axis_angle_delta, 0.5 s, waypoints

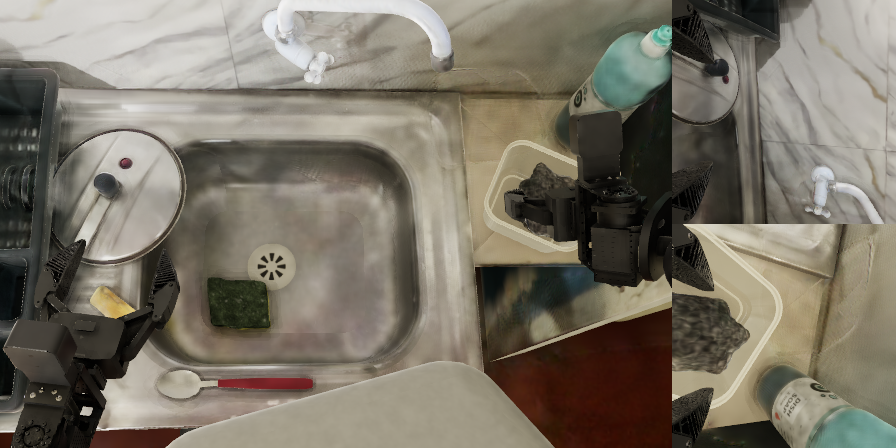R 469 -333 187, 57 -10 -82, 8 -98 18, 92. L 369 232 269, 94 -13 -30, -14 -99 0, 92. Camera 150 15 992, 31 -5 -95, -2 -100 4

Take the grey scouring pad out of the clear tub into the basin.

right position: 0.3 -0.1 -1.1; rotation: 0.97 0.20 0.12 0.2
